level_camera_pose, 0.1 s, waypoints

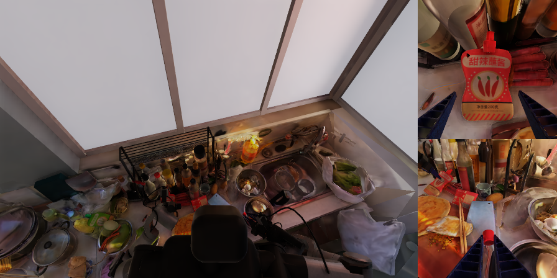R 214 1096 316, -68 34 64, 69 0 73, 17. L -246 1154 389, -15 84 53, 98 8 16, 95. Camera 1248, 0 79 62, 100 -1 0
R553774329432534564569500573017 L439788347485584553598508516095

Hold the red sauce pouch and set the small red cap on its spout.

R553774329432534565569500572000 L439789347484585551598508517096
